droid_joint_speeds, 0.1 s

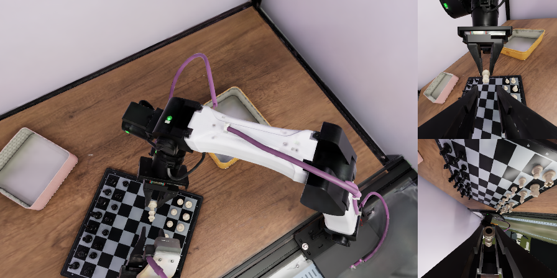R joints 37 121 106 -68 -45 69, 272 49 154, -36 61 -70, -57 -74 -36, 18. L joints -64 53 31 -9 -32 5, 209 78 185, 80 -41 -44, -58 -73 -35, 29. Camera 152 -9 750, 29 -19 -94, -52 -86 2

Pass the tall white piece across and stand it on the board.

[0.01, -0.06, -0.04, 0.03, -0.05, 0.00, 0.85, 0.22, 0.17, -0.05, 0.34, 0.20, 0.17, 0.65]
